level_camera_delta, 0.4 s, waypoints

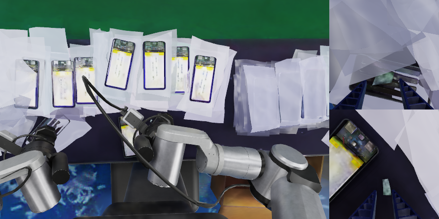R 3 810 -116, -17 98 11, 59 1 81, 25. L -343 804 -147, -37 91 20, 48 1 88, 51. Camera 839, 5 100 -8, 100 -5 0

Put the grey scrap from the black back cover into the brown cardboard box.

R507517501500500499500 L500500500500500500501
